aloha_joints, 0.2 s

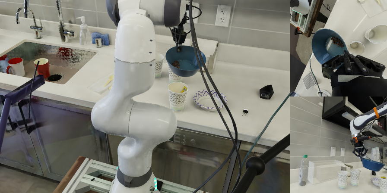R joints 6 11 -4 -98 -7 98 61, 564 -4 215, -20 -14 -97, 80 55 -24, 4. Camera -589 -246 790, 76 27 -58, 33 -94 -1
[0.109, 0.188, -0.061, -1.713, -0.124, 1.702, 1.056, 0.05]

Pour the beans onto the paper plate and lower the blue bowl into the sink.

[0.073, 0.177, -0.075, -1.761, -0.136, 1.867, 0.917, 0.00]
